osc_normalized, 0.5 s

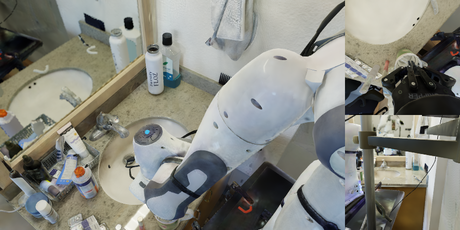R 297 130 103, -17 -3 -99, -66 -74 13, 8. Camera 56 347 942, 46 -44 -77, -69 -72 0

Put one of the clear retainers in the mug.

[-0.002, -0.001, -0.020, -0.001, 0.009, 0.000, 0.48]
